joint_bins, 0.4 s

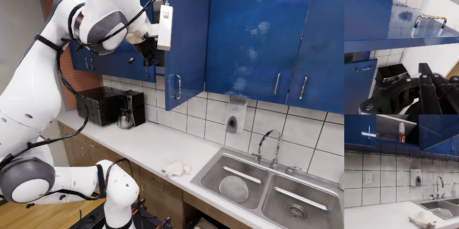R joints -8 -61 -14 -104 21 90 -131, 211 -58 795, 77 29 -56, -48 -30 -82, 0. Camera -327 -530 856, 75 55 -37, 59 -81 0

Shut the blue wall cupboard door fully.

148 148 107 135 133 136 116 0
